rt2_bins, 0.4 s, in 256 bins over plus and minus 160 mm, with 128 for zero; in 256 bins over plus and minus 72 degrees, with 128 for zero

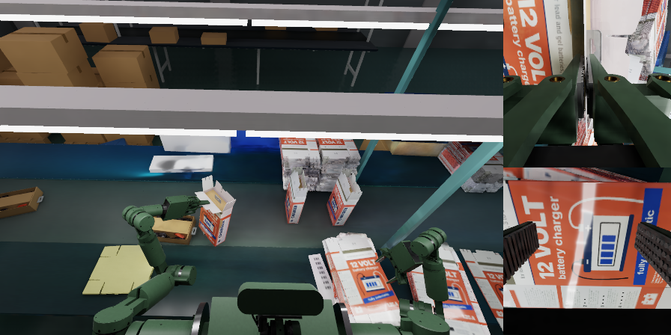R 308 -549 220, -1 11 -99, -99 -16 -1, 84. L 545 265 392, 55 -61 -58, 38 -43 82, 2. Camera -75 57 1292, 69 0 -72, 1 -100 1

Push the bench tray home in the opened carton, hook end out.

0 126 114 127 126 128 127 1 186 63 125 128 128 138 255
